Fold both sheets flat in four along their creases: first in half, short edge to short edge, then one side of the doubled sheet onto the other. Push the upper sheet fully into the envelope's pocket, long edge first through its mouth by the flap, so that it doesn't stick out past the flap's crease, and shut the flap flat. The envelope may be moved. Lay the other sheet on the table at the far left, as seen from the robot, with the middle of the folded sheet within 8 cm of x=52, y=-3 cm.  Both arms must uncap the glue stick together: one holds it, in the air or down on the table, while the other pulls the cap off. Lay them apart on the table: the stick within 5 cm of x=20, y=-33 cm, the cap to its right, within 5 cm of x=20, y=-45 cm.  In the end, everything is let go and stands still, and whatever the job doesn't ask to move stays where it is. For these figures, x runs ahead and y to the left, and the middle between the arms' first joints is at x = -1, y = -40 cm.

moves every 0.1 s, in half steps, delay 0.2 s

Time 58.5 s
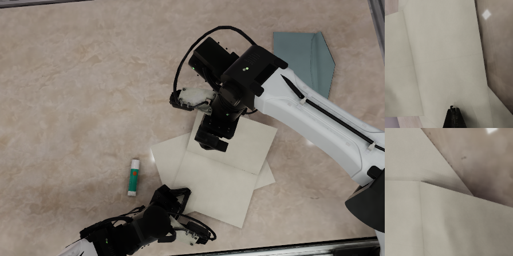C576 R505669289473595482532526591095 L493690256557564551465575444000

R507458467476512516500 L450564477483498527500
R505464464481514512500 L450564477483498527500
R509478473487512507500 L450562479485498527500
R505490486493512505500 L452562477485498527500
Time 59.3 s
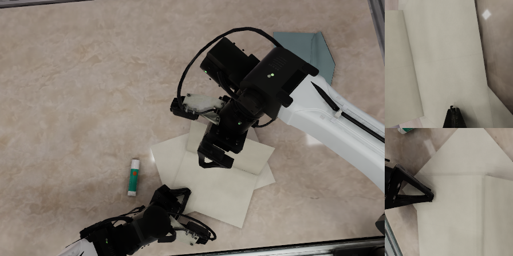C576 R504657277460587471532543585095 L493690256557564551465575444000

R501508510502508502500 L452562477483498527500
R500510516502508500500 L450564477483498527500
R504516518502506500500 L452562477483498527500
R506520519500506498500 L452564477483498527500
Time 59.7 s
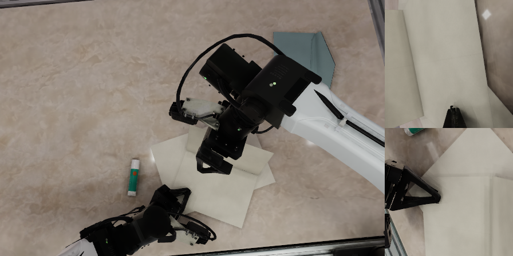C576 R503655276459587472532543584095 L493690256557564551465575444000

R508520519 L452562475485498527500
R508518519 L452562475483498527500
R506516517 L452562477483498527500
R505514515 L450564479483498527500
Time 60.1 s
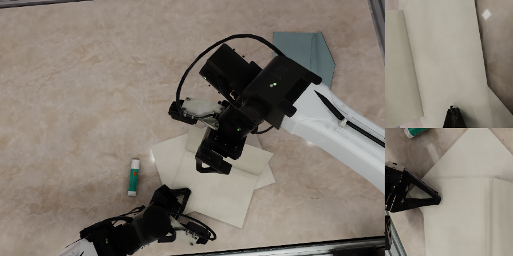C576 R503656276458587472533543584095 L493690256557564551465575444000

R505510513 L450562477485498527500
R505510511 L452562477483498527500
R505508507 L452564475483498527500
R502508502 L450564479483498527500
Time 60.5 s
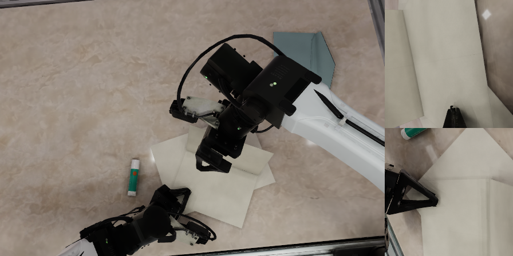C576 R503657277458587473534543584095 L493690256557564551465575444000

R502508500 L450562477483498527500
R502506500 L450562477485498527500
R502508500 L452562475485498527500
R502506500 L452564475483498527500
R502506500 L450564479483498527500
R502506500 L450564479483498527500
R500506500 L450562477485498527500
R500506500 L452562475485498527500
R500506500 L452564475483498527500
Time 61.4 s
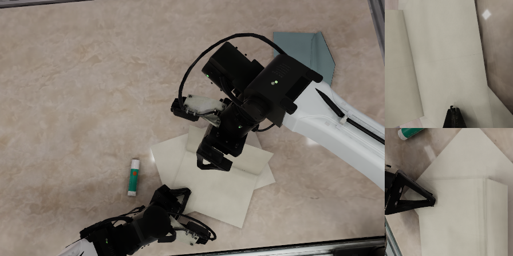C576 R503657277458587474534542584095 L493690256557564551465575444000

R500504498 L450564479483498527500
R500504498 L450564479485498527500
L450562477485498527500
L452562475483498527500
L450564477483498527500
L450562479485498527500
L450562477485498527500
L452564477483498527500
R496510496504498504500 L450564477483498527500
R491520491505496509500 L450562479485498527500
R483520470509500515500 L450564477483498527500
R470498455512504523500 L452562477483498527500
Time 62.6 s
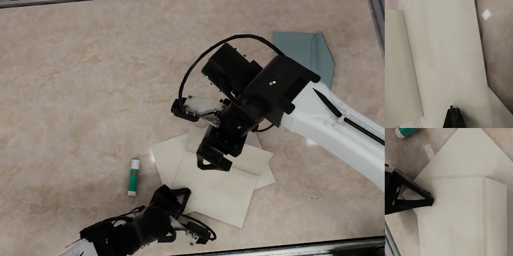C576 R504661277460587472535543583095 L493690256557564551465575444000

R461466442505504529500 L450562477483498527500
R453434443499504534500 L452562475485498527500
R453430451491504535500 L452564475483498527500
R463446446481504530500 L452562477483498527500
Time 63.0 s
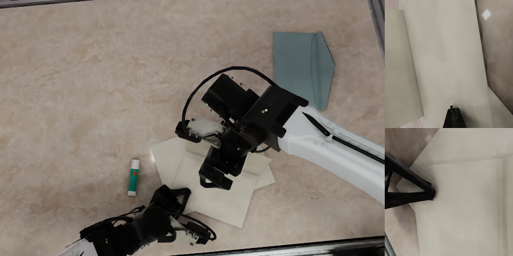C576 R503667267458586471535545582095 L493690256557564551465575444000

R470464441477502526500 L463548484488498519500
R470470437475500526500 L475532490493498513500
R470470441477498526500 L487504493495500508500
R471468449479498528500 L498476500500500502500
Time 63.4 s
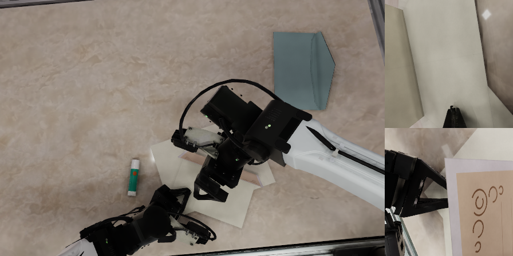C576 R501667260453580464535555576095 L493690256557564551465575444000

R473462463485498527500 L500472502
R475468465485498527500 L494456497
R475474463485498527500 L489440493
R476484461485498527500 L472432477
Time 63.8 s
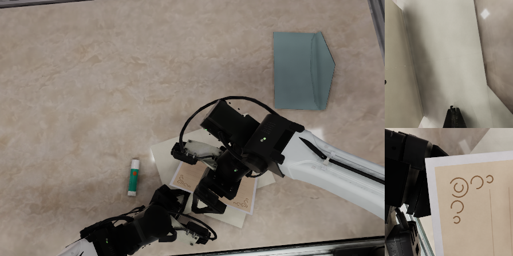C576 R500670254450574456534564569095 L492690256556566550464574443000

R476490461486498525500 L457432464503498494500
R471494469491498525500 L441470450
R470498473496498524500 L429512447
R472508477498496520500 L445526466498494504500
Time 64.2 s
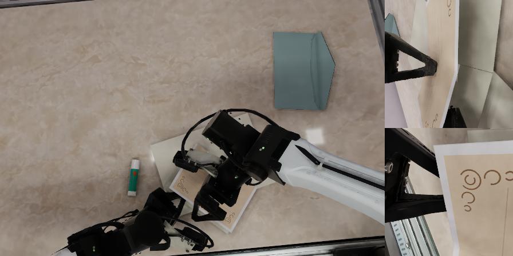C576 R500675249447569451532570564095 L489679252559563550465576445000

R472514483500496518500 L465516487498494502500
R473518489500498516500 L488490503503492494500
R479528492499498514500 L495482508503492492500
R483522492499498512500 L493484507503492492500
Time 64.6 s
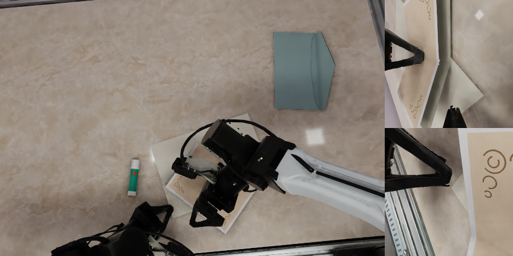C576 R498679247444567451530571564095 L483685246557567548460573444000

R484514494499496512500 L495484506503492492500
R490518495499498506500 L495484506503494492500
R494524495 L496490504503496494500
R499524494 L498496502
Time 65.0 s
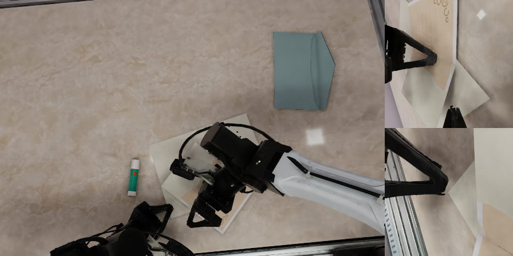C576 R496680247441564451526573564095 L483683247557565550464575444000

R501526494
R503522494
R503520494
R503506494
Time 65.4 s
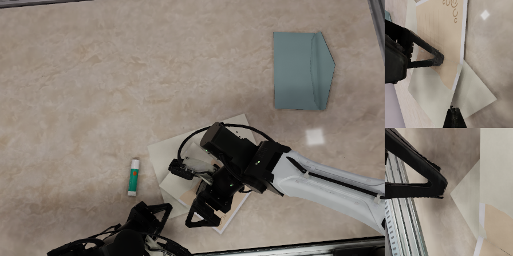C576 R495680247440563451525573564095 L482682247558564551466575444000

R503494494
R503484494
R503482494
R503476494
R500470496
R500464496
R498458496
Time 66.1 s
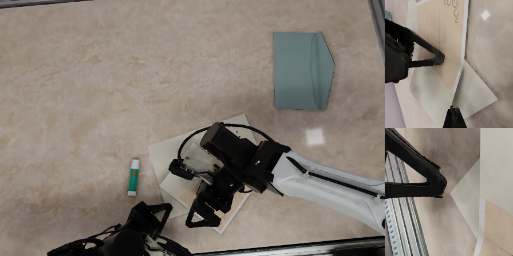C576 R496680246441564450526573563095 L482682247558564551466576444000

R496454498
R494448499504498504500
R490448501505498507500
R488448503507498511500
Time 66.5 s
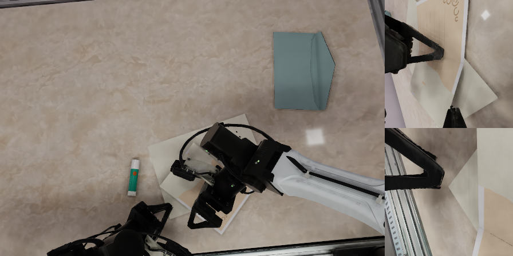C576 R498680246444565449529573561095 L482682247558564551466576444000

R483448504509498513500
R482448504509498513500
R482450504509498513500
R482452504507498513500
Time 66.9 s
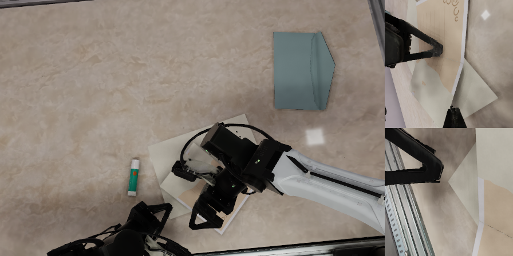C576 R498680245444566449530573561095 L482682247558564551466575444000

R483456504507498513500
R487468505505498509500
R496488502
hold
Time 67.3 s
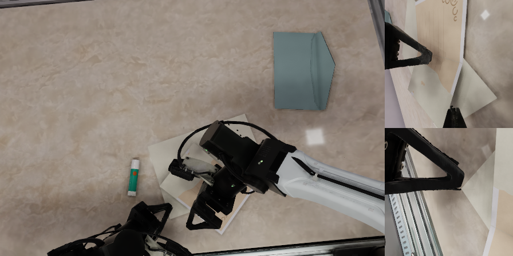C576 R496674246441564451526572564095 L482682247558564551465575444000

R502508496
R502508496
R502508498
R502508498
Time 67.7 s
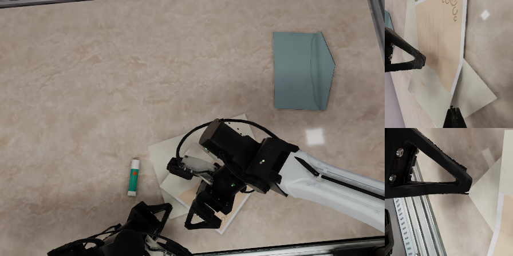C576 R496673246441564451526572564095 L482682247558564551465575444000

R502508498
R502508498
R502508500
R502508500
R502506500
R502506498
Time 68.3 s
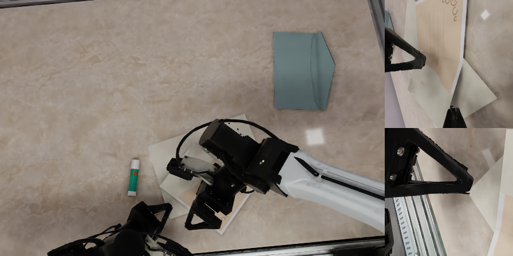C576 R496673246441564451525572565095 L482682247558564551465575444000

R502506498
R502506498
R502506500
R502506500
R500504500
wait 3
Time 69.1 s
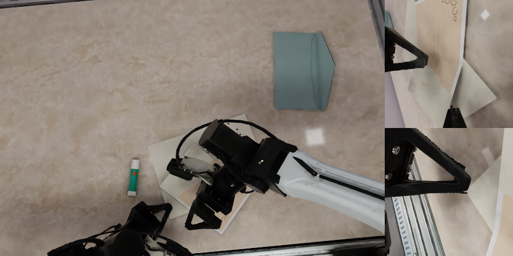C576 R496674246442564451525572564095 L482682247558564551465575444000

R502500500498502500500 L500484500
R506500503498506500500 L500470500
R512504503496512498491 L502446504494496499514
R518506506494518495491 L507420509490494497507
R523500510494526495483 L516420520480486494511
R522490520496534498488 L518436522471480493500
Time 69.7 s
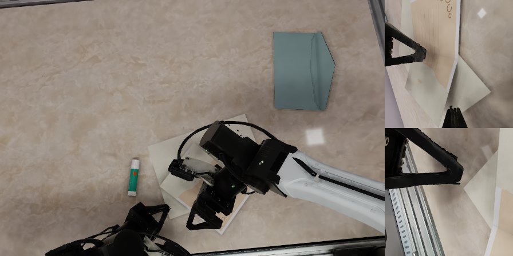C576 R498677245443565450529573561087 L481680247556567550463573443010

R523480530498538500482 L508474525458472498514
R521478536500542502488 L502496522450468501510
R518482538500544500482 L504506520445466503515
R521488536498544500488 L504506517446464501509
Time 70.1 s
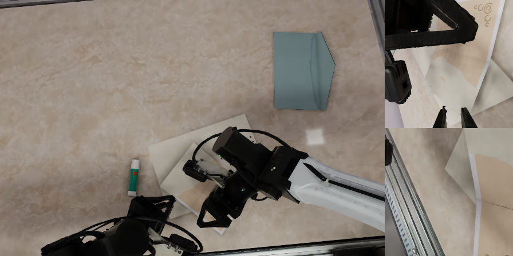C576 R503678245440565454541575552065 L485672251553570547472567431020

R519488536498544500482 L504502517448462501515
R518486538498544502489 L505498515448460499510
R518486538498544502482 L504498517450460501515
R518486538498544502489 L504498517450458501509
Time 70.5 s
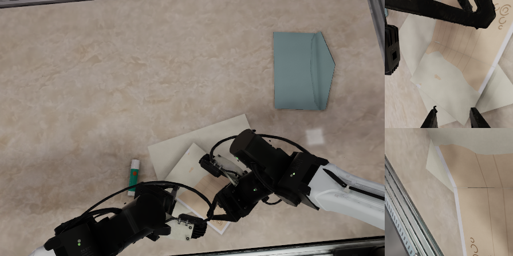C576 R508680247435566462553575540044 L486673255545581538484549414038

R518486538498546504482 L503498514450458501514
R520488538498546504489 L501498514450456501509
R520488540497546506482 L501496512451456503514
R520486542497546506489 L501494512451456503509
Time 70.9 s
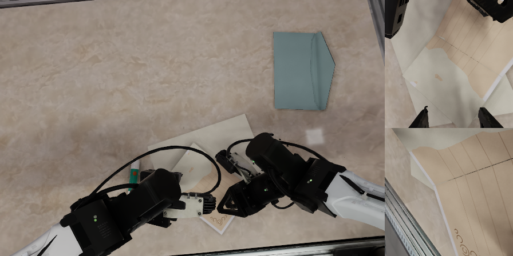C576 R513681248431566470561575525023 L488674259539588528501531405054

R520486542495546506488 L503494512453454503514
R520486540495544508495 L499494510453454505509
R520486540495544508491 L497494510453452505513
R520488540495544510495 L497492508453452507508
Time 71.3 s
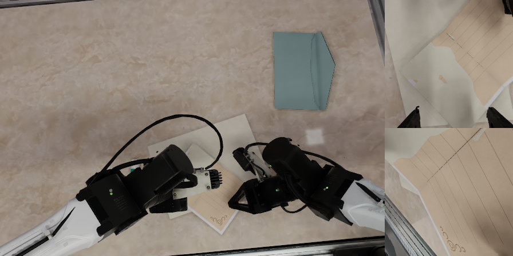C576 R518683251427565479565575509005 L490674263533593518520513403071

R518490538497542510500 L497492508453452507513
R516492538499540510500 L497490508453452509509
R509498535501532510500 L495492506455452510511
R503502534503528508500 L494492503455450512506
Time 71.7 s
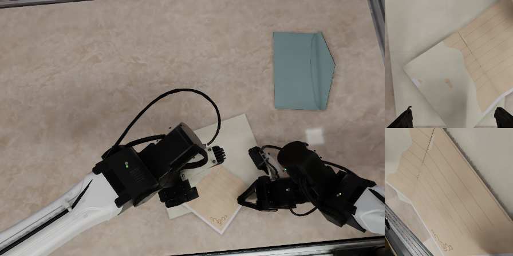C576 R523685252425564487566575493000 L492674267527596508539496408086

R497504532507520509500 L492492501455450512505
R495510530507516507500 L494490501454450514500
R497512526508512505500 L494490501454450514500
R498508524508510505500 L492492499456452514500
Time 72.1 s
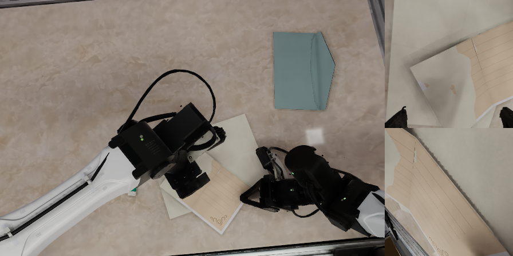C576 R524686254423563491563576487000 L494675270523597497558484420092

R498500524510510505500 L487506493461460512500
R498496522510508505500 L485518488467466511500
R500496520508508503500 L483534484475476510500
R500496518508508503500 L489542487481484506500
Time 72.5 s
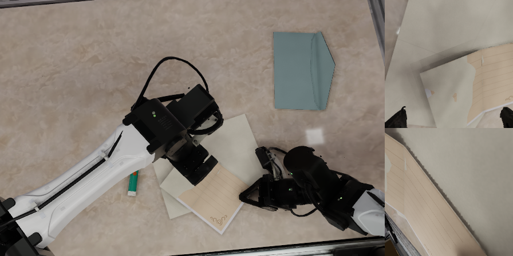C576 R523688254422562492562577487000 L495677273520597487572476435092

R500502518506508503500 L493536489488490503500
R500508518506508503500 L493534491490494501500
R500512516506508501500 L495522493492494499500
R501512514506506501500 L496510496494494499500
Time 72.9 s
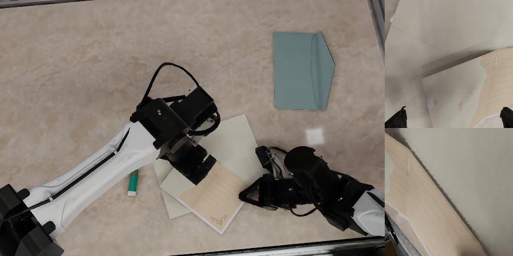C576 R523688255421562493562577487000 L494683271518597483576475440092

R507514509502508496500 L496502496494494499500
R514522505499508492500 L494498495494496499500
R520528500497508488500 L494498495494496501500
R520528500497508488500 L493498493492496501500
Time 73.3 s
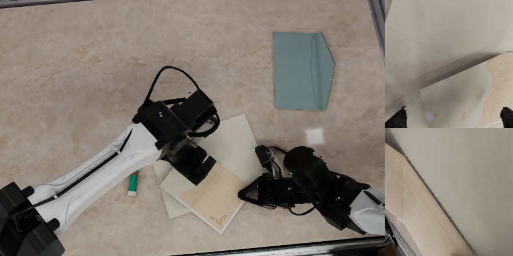C576 R523689255421561494561578487000 L494685272519597483576475440092

R524532498495508485500 L493498493494496501500
R527536495494508483500 L493498493494496501500
R531542493492510481500 L493498493
R535546491490510479500 L495500493
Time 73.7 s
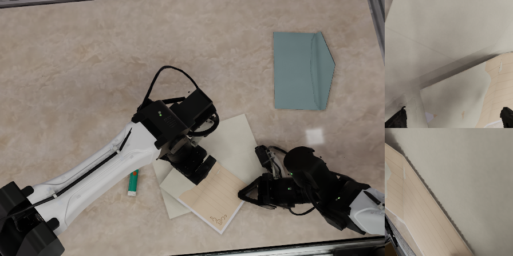C576 R523689256421561494561578487000 L494685272520596482577473442092

R537550490490510477500 L494500495
R537550490490510477500
R537550490490510477500
R537550490490510477500
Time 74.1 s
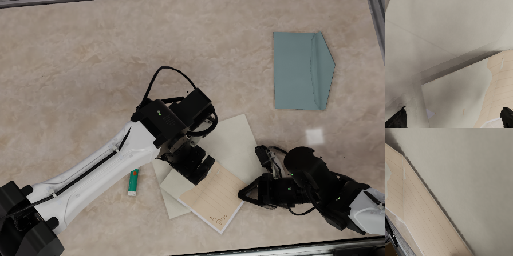C576 R523689256421561494561578487000 L493685271519596481577473443092

R537550490490510477500
R537550490490510477500
R537550490490510477500
R537550490488510477500
R537550490488510477500
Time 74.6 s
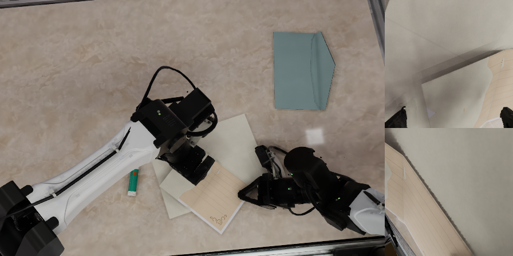C576 R523689256421561495561578488000 L493685271519596480578473443092

R537550490488510477500
R537550490488510475500 L515500493
R537550490488510475500 L525500486
R537550490488510475500 L536494479
R537550490488510475500 L543488476504500498500
R537550490490510475500 L549478473506500497500
R537550490488510475500 L551466475509500495500
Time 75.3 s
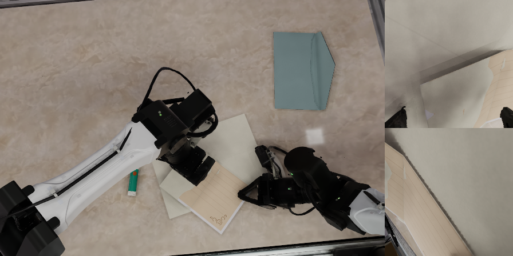C576 R523689256421561494561578487000 L494685269518596480578473444092

R537550490488510475500 L548452483504498482500
R537550490488510475500 L545438492501496470500
R537550490490510475500 L539428496498496464500
R537550490488510475500 L539420496496496459500
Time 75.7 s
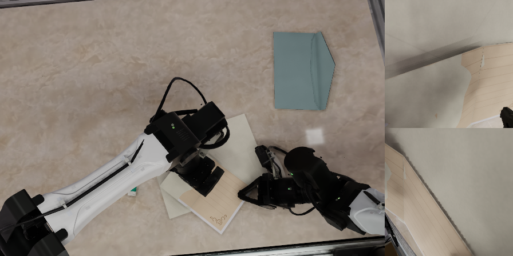C576 R523689256421561494561578487000 L499685264519596478578472444092

R537550490488510475500 L545414494504494464500
R537550490488510475500 L553418491509494469500
R537550490490510475500 L560426482515494473500
R537550490488510475500 L563432476516494475500
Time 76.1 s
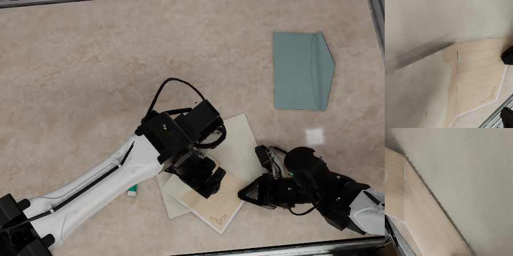C576 R523689256421561494561578487000 L502678263531592476576461448092

R537550490488510475500 L567438468518494478500
R537550490490510475500 L569442469518494478500
R537550490490510475500 L567444476517492472500
R537550490488510475500 L560448482515488465500
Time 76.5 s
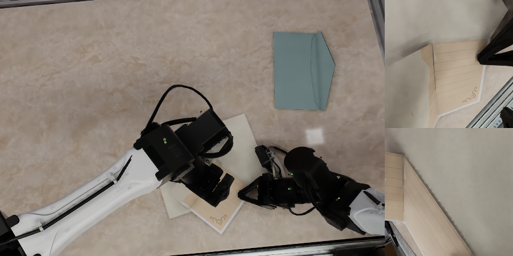C576 R523689256421561494561578487000 L507675257536591479575459448092

R537550490488510475500 L556450485514486459500
R537550490488510475500 L559448488514486455500
R529538493492508481500 L569446489513488451500
R519526494495506487500 L573448489513490451500
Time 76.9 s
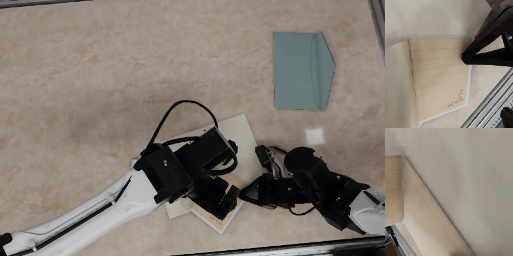C576 R523689256421561494561578487000 L510676253543589483575454452092

R511504495497502494500 L571452489511490451500
R500482498500500500500 L567454489511490451500
R508468499 L563454490511490451500
R514456499 L563452494511490451500
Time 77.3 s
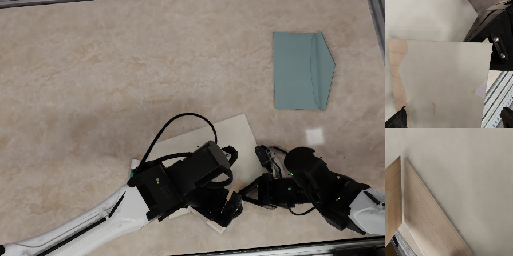C576 R523689255421561494561578487000 L513679250554583487572446456092

R538448506 L563452496510490455500
R557446510 L559464494510492459500
R570466507 L553476489509496469500
R575490495 L546488486506500477500
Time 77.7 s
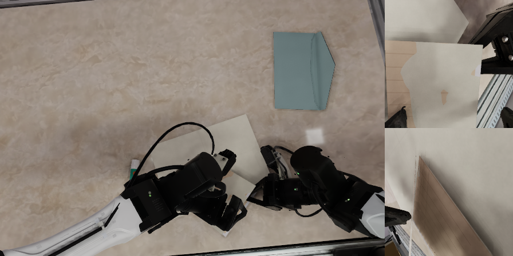C576 R527684257421561496561578485000 L517679249566575492566437459092

R552506481498492498500 L539500488506502482500
R530510477496490498500 L535510491505502486500
R510502479500490500500 L530518497505502486500
R501494486502492504500 L525524494505502490500
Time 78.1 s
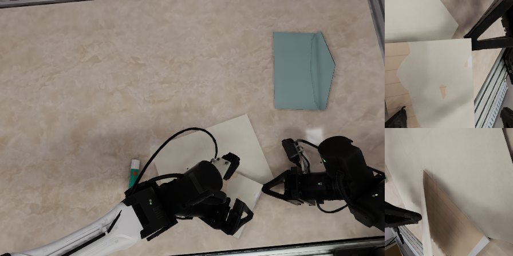C576 R537683258422562498562577484000 L520679248571570493562433459092

R499492490502494504500 L521526492505502492500
R499492492502494502500 L517524492505502494500
R499494494 L513530491
R500494496 L509534489
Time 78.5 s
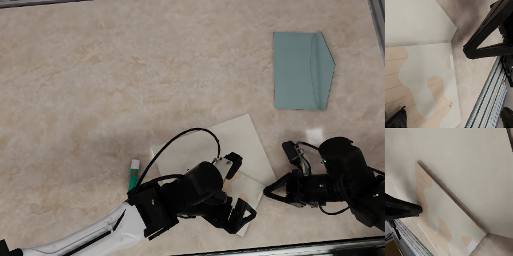C576 R537683257421561495561578486000 L522680248574567494559431458092

L507534489
L503536488
L501532488
L499530486499500506500
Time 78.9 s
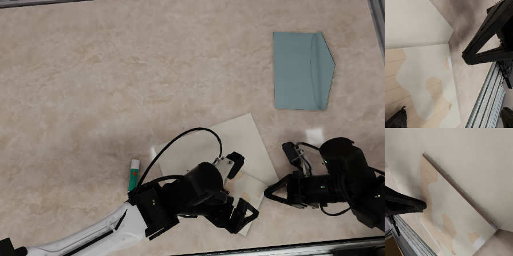C576 R537682256421561495561578487000 L523680249576565495557430457092

L499516486497500506500
L499504486497500506500
L499496486497500508500
L499494486499500508500
L499486486497500508500
L499480488499500506500
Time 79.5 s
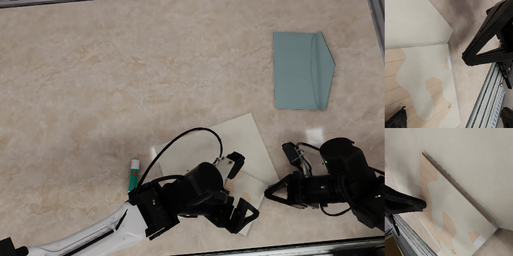C576 R537682256421561494561578487000 L523680249575565495557430457092

L501474488
L503468488
L505462490
L509458493
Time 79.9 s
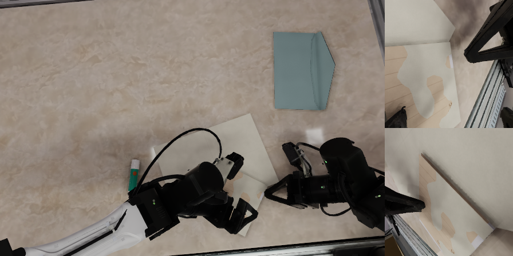C576 R537682256421561494561578487000 L522680248574567494559431458092

L513458495
L516458498505500494500
L518456498507500493500
L518456498507500493500
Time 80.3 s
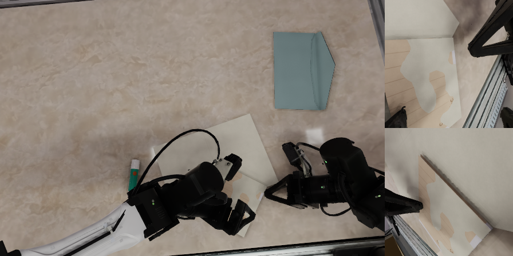C576 R537682256421561494561578487000 L521680247572569492561432459092

L518456498507500493500
L518456500507500493500
L520456502507500493500
L522458506507500491500
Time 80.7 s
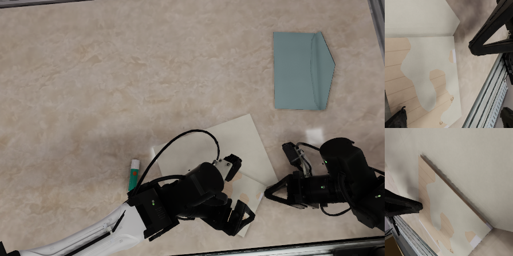C576 R537682256421561494561578487000 L521680246571570492562433459092

L517466510507498491500
L509482507505498492500
L504496504
L504502502
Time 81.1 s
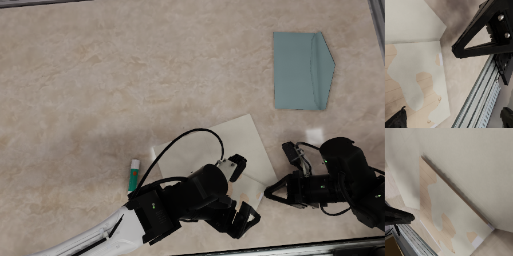C576 R537682256421561495561578487000 L523675247573568494560432458092

L502504502
L502506500
L498508500
L496510498
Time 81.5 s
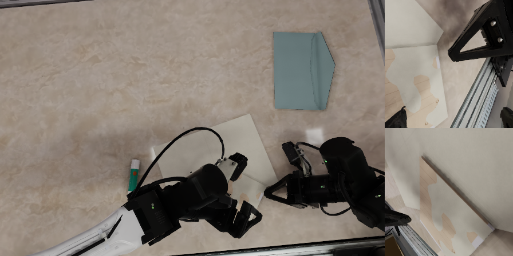C576 R537682256421561495561578487000 L524674247574567495559431457092

L494512497
L494514495
L494514497
L496510498
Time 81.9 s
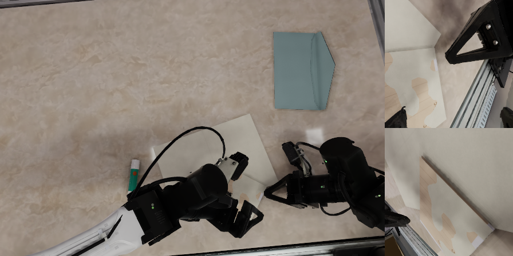C576 R537682256421561495561578487000 L524674247575566495558431457092

L496508498
L498508498
L498506498
L500504500
